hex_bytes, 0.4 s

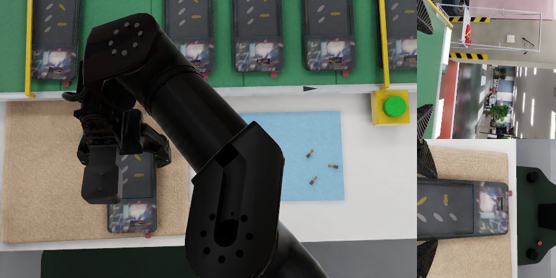R -156 826 44, 0 94 -34, -100 0 -2, 86. L -566 675 144, -11 4 99, 99 -8 11, 95. Camera 840, -2 99 12, 100 3 0

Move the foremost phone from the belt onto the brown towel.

7F97F98098048027F9000800800800800800800000
